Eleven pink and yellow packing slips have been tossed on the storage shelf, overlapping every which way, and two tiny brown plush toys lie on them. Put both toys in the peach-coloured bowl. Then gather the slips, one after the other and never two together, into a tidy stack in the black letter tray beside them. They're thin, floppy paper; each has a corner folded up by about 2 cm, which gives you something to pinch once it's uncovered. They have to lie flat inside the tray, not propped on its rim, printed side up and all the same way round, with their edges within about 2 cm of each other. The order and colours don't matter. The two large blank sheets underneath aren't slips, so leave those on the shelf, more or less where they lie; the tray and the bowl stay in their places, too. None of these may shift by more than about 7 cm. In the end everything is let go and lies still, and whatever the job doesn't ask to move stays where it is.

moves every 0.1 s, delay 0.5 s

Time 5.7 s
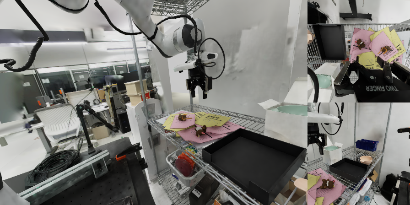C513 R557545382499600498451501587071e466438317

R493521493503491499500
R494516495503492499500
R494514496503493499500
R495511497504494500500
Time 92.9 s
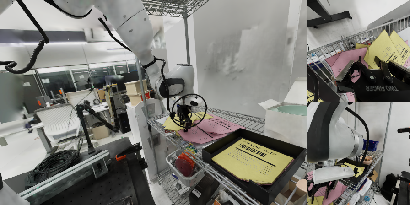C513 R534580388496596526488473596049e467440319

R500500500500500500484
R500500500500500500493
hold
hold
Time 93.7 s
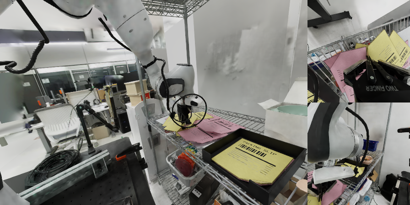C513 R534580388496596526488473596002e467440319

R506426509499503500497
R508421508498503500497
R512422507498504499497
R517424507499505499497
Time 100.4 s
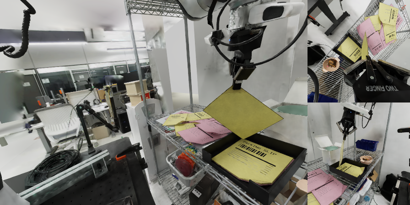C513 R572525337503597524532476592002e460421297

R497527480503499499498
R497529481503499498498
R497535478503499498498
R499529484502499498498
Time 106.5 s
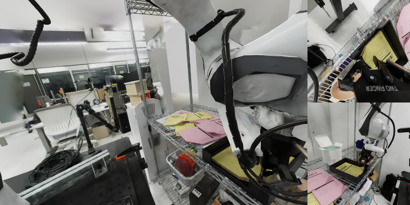C513 R565576307504596527530473591045e474434290

R490486547500506502510
R492498535499504502500
R496503533498504501500
R499503534498505500500
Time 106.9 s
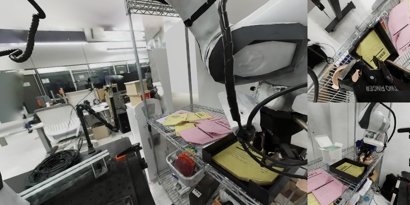C513 R567561312508596526533473590046e470428292

R502503539498506500500
R503504533499505500500
R504505536499505500500
R507507537499505499500
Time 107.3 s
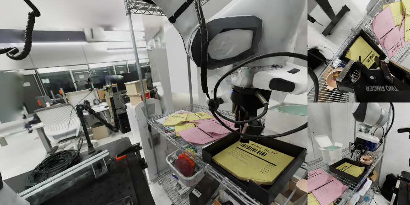C513 R564557326508596527538472588056e465425296

R509508542498505499500
R510509536498504499500
R511512538498504499500
R512514540499504499500
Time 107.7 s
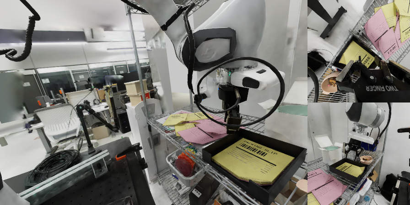C513 R562556337510596526542473586056e463425301

R513515544499505499500
R513515537499504500500
R515524534
R516533531
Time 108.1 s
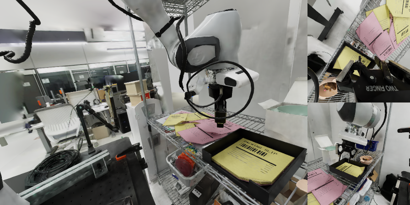C513 R561556350512596524546473584056e462427307

R517537527
R518543522
R518544518
R517541514
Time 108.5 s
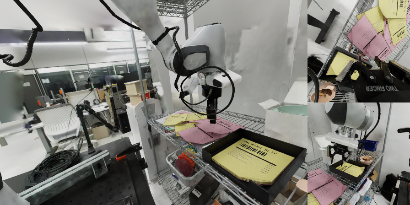C513 R561558361513596524549473583056e463430312

R515532511
R513527510
R512523510
R511521510
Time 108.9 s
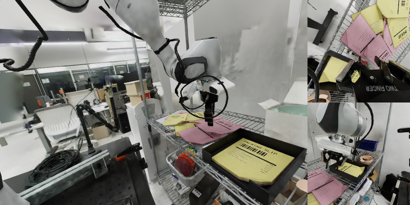C513 R563567366513597523550474583056e466437316

R510520510
R509520509
R508518508
R508518508
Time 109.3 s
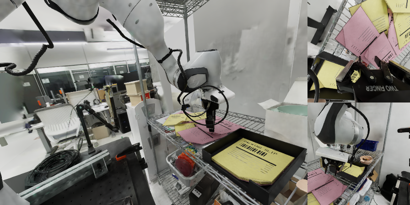C513 R565574368513597522549474583056e469443319

R508518508
R508516507
R508514507
R507512506
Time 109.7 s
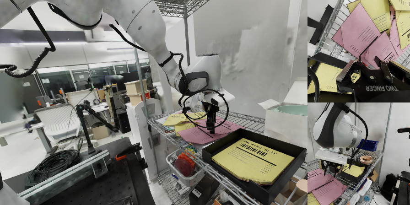C513 R566577369513597522549475583056e470446320

R507510506
R506509505
R506509505
R505509504
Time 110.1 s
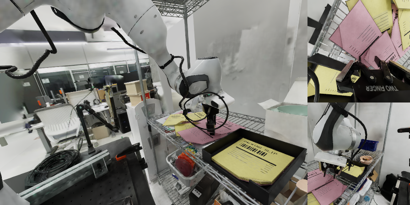C513 R566579369513597522549475583056e471448320

R504507502
R503504501
hold
hold
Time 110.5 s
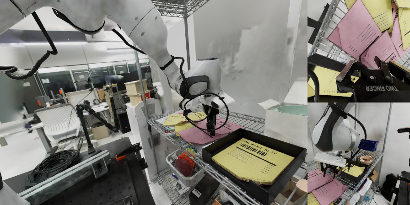C513 R567580370513597522549474583056e471449320

R498498500
R497498499
R497498499
R497498498
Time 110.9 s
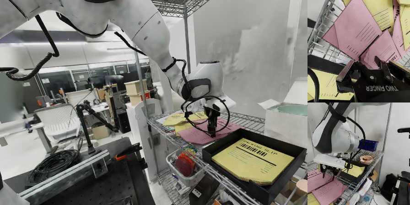C513 R568582371513596523550473582056e472451320

R497498498
R497498498
R497498498
R497498499
R497498499
R497498499
R498498498
R498499498
R498500498
R498500498
hold
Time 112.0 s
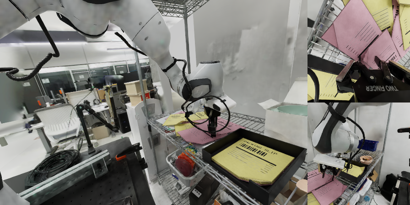C513 R568582371513596523550473583056e473452320

hold
hold
hold
hold
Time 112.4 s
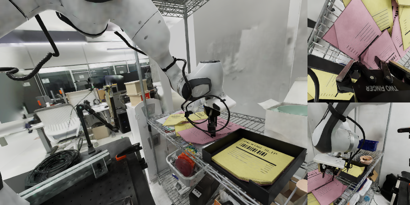C513 R567582371513596523550474583056e472451320

R501500500500500499460
R501500500500500499460
R501500500500500499460
R501500500500500499460
R502499500500500499465
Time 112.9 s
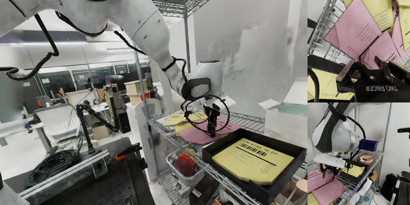C513 R567582371512597523550474583056e472451320

R502499500500500499474
R501499501500500499483
R501500501500500499493
hold
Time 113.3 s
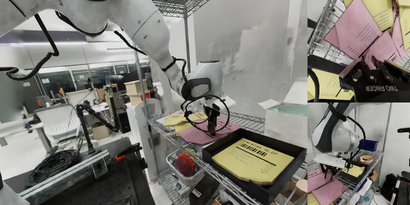C513 R567582371512597523550474583021e472451320

hold
R500489502
R501477504500499500497
R502456507500498500497
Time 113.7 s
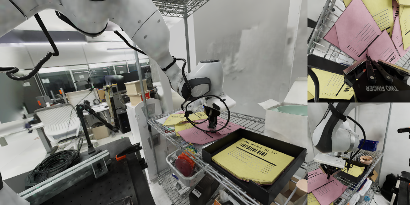C513 R568581371513596523550473583002e472451320

R501439509500497501497
R499427510499497502497
R496422509499497503497
R493421509499496503497
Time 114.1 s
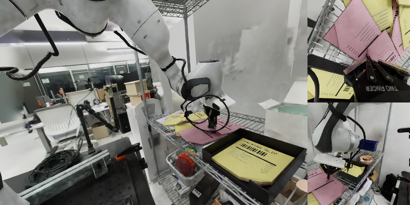C513 R568580371514596523549473583002e471449320

R491424509499494503497
R490426509499493503497
R490427509499492503497
R492431510499491502497
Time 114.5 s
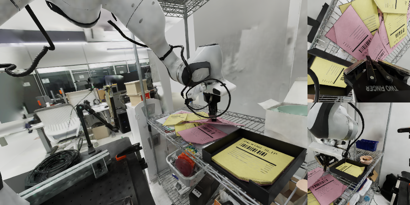C513 R571558375515596524545472585002e467440318

R493434511499491502497
R495444511499492502497
R496452510499492502497
R499470507499494501497
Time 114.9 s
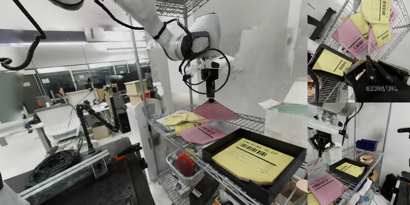C513 R569535378512596525540472588002e461430315

R501485505499495501497
R502496503499496501497
R503501502499497501497
R503501503499497501497
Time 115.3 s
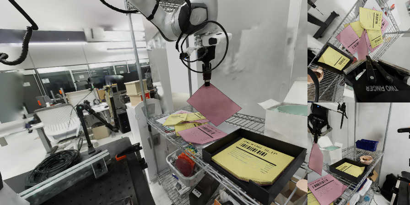C513 R566517381510596526534473590002e457424313

R504501503
R505501503
R505501503
R505502502
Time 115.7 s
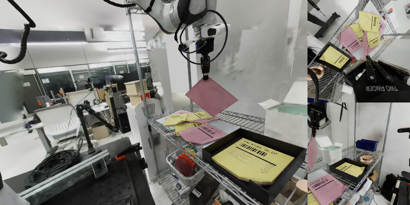C513 R566515381509596526533473590002e456423312

R504502500
R502501500
hold
hold
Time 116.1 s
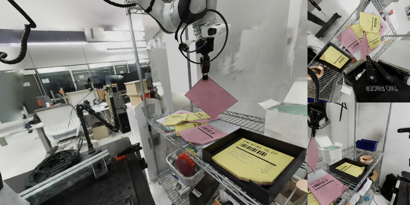C513 R566515382508596525531474591002e456424312

R499498499
hold
hold
R498499500
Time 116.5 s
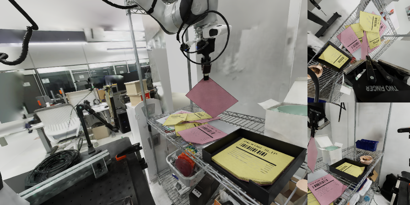C513 R567515382508597525531474591002e457425313

R498499500
R498499500
R498499500
R498499500
R498499500
R498499500
R498499500
R498499500
R501500485
R504502470500501499497
R504502470
R504503463
R504504460500500497497
R505505456500500497497
R504504466500501497497
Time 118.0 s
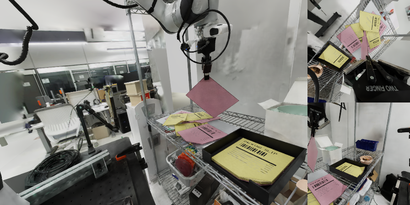C513 R568515380508597525531474591002e457424312

R503506465501501497497
R504507463501501497497
R504509457501501497497
R504507467501501497497
